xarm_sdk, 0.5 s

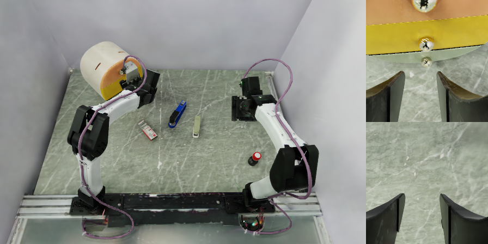R 331 -287 138, 50 -7 -86, -5 -100 5, 48. L 480 206 146, 71 59 -38, 64 -77 -1, 42. Camera -186 4 948, 52 -4 -85, -2 -100 4
right.set_servo_cartesian([331.2, -287.2, 138.2, 176.8, -30.0, -1.2])
right.set_gripper_position(476)
left.set_servo_cartesian([479.6, 206.0, 145.6, -178.2, -67.3, 38.1])
left.set_gripper_position(416)

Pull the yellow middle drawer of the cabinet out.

right.set_servo_cartesian([332.0, -292.7, 138.3, 179.8, -33.8, 1.5])
left.set_servo_cartesian([478.1, 206.9, 146.1, -178.6, -67.2, 38.5])
left.set_gripper_position(410)
